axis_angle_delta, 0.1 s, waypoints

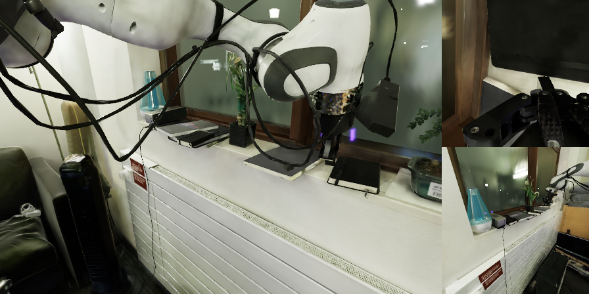R 750 -323 31, 44 7 -90, -88 -15 -44, 0. Camera 191 -484 264, 69 63 -35, 67 -74 -2

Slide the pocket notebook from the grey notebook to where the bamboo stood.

position: 0.2 -0.3 -1.1; rotation: 0.52 0.33 0.79 0.8; gripper: 0.0
